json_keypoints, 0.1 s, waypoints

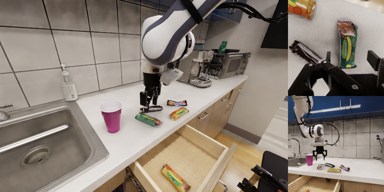R 616 30 268, 1 -2 -100, -25 97 -3, 71. Camera 302 370 541, 66 -62 -42, -68 -74 2
{"arm": {"points": [614.5, 33.0, 388.3, 627.5, -14.0, 269.6, 604.5, 74.2, 267.1]}}

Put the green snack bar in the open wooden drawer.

{"arm": {"points": [621.6, 37.9, 382.9, 632.5, -6.4, 263.1, 609.6, 81.1, 262.8]}}
